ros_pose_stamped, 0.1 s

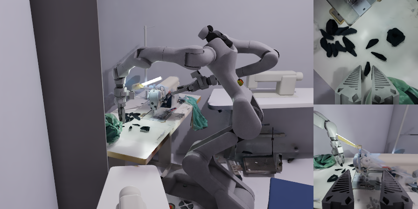R 282 -259 210, 93 1 -37, 2 -100 1, 119. L 575 23 44, 0 0 -100, -73 68 0, 39. Camera -327 1667 840, 34 -87 -34, -93 -37 0
right_pose: {position: {x: 0.2824, y: -0.2593, z: 0.2098}, orientation: {x: -0.829, y: -0.008, z: -0.559, w: 0.002}}
right_gripper: {position: 0.1189}
left_pose: {position: {x: 0.5747, y: 0.0226, z: 0.0437}, orientation: {x: 0.399, y: -0.917, z: 0.001, w: 0.000}}
left_gripper: {position: 0.0392}

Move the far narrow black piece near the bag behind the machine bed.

left_pose: {position: {x: 0.5756, y: 0.0238, z: 0.0425}, orientation: {x: 0.399, y: -0.917, z: 0.002, w: 0.000}}
left_gripper: {position: 0.0406}
